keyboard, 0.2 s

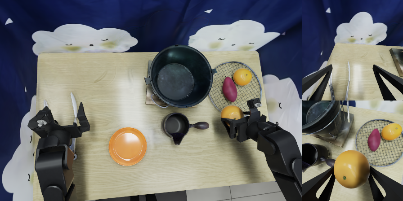R 356 589 29, -21 87 45, 95 7 31, 70. L -211 554 54, -11 49 86, 99 0 13, 99. Camera 733, 10 98 15, 99 -10 0

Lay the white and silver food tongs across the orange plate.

R> d24 f9 w16 k1 e3 x26 L> a4 f17 s20 k4 q2 l1
